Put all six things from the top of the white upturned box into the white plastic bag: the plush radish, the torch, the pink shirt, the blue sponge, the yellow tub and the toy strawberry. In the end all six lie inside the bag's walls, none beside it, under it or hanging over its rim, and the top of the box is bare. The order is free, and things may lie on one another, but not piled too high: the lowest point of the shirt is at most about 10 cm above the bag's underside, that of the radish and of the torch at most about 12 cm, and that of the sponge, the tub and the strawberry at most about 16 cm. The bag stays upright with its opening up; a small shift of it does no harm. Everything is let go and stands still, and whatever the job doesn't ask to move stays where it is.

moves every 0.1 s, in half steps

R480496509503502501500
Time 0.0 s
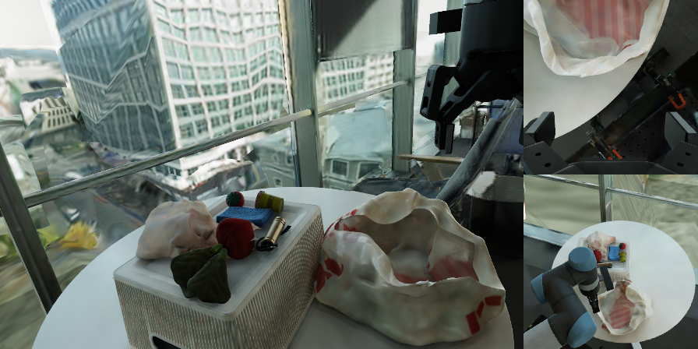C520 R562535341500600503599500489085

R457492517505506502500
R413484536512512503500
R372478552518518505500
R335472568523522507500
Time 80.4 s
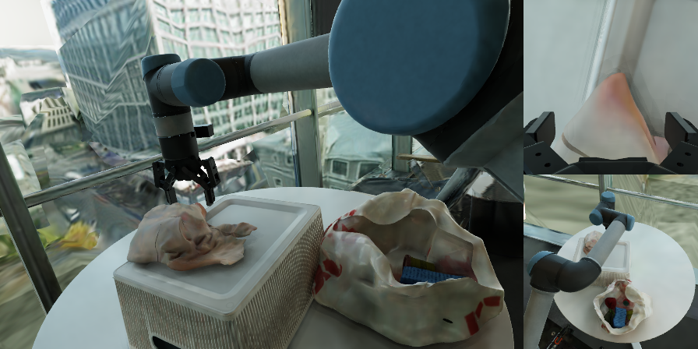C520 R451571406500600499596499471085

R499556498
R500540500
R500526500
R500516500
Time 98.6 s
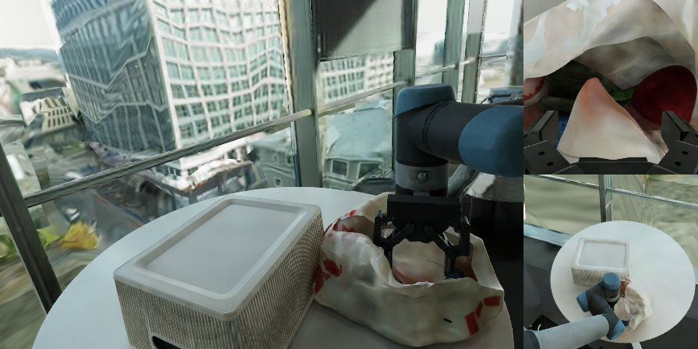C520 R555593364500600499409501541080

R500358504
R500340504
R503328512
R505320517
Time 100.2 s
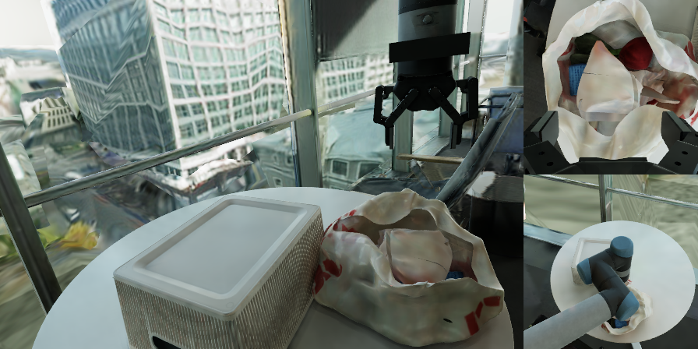C520 R558542372500600499409500541080

R500496500
hold
hold
hold
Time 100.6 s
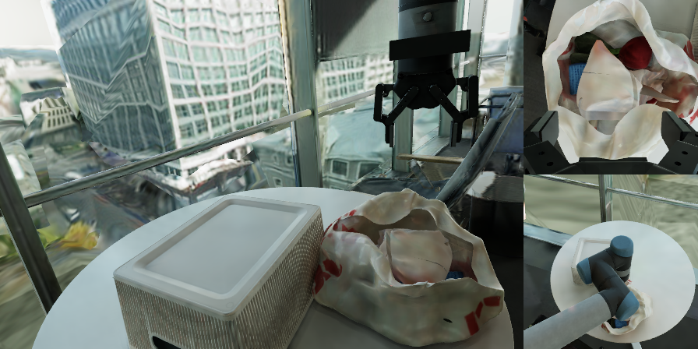C520 R559541373500600499409500541080

hold
hold
hold
hold
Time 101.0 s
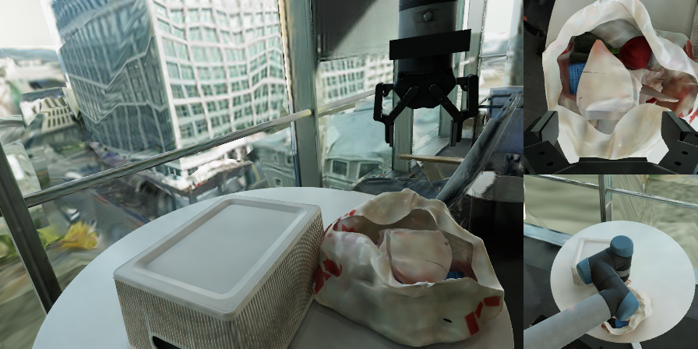C520 R558541373500600500409500541080

hold
hold
hold
hold
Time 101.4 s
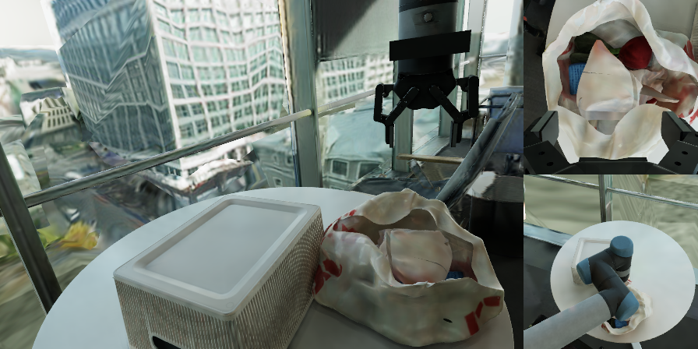C520 R559541372500600500409500541080

hold
hold
hold
hold
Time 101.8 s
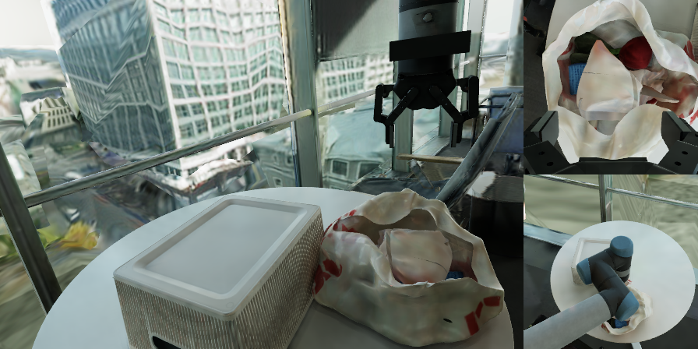C520 R559541372500600500409500541080

done
